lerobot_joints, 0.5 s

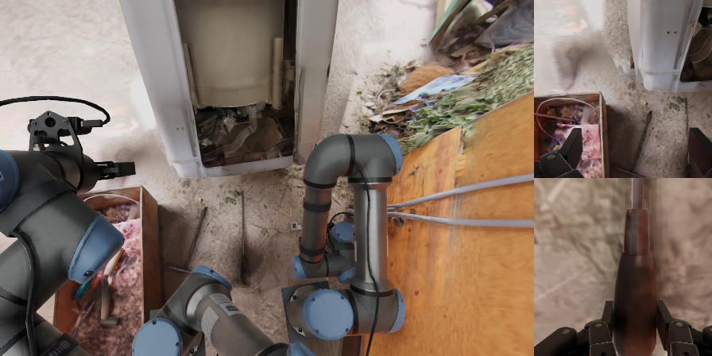R joints -95 -156 -155 31 92 9, 169 -351 26, -17 5 -98, -27 -96 0, 37. L joints -46 -54 -111 -85 70 41, 374 258 672, 47 -4 -88, -4 -100 2, 88. Camera 74 -4 1242, 38 -13 -92, -16 -98 8
{"right_j1.pos": -95.4, "right_j2.pos": -156.2, "right_j3.pos": -154.8, "right_j4.pos": 31.1, "right_j5.pos": 91.8, "right_j6.pos": 8.9, "right_grip.pos": 43, "left_j1.pos": -46.0, "left_j2.pos": -53.6, "left_j3.pos": -111.4, "left_j4.pos": -85.2, "left_j5.pos": 69.6, "left_j6.pos": 41.5, "left_grip.pos": 100}

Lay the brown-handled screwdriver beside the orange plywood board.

{"right_j1.pos": -95.4, "right_j2.pos": -156.4, "right_j3.pos": -154.5, "right_j4.pos": 31.1, "right_j5.pos": 91.8, "right_j6.pos": 8.9, "right_grip.pos": 60, "left_j1.pos": -46.0, "left_j2.pos": -53.6, "left_j3.pos": -111.4, "left_j4.pos": -85.2, "left_j5.pos": 69.6, "left_j6.pos": 41.5, "left_grip.pos": 100}
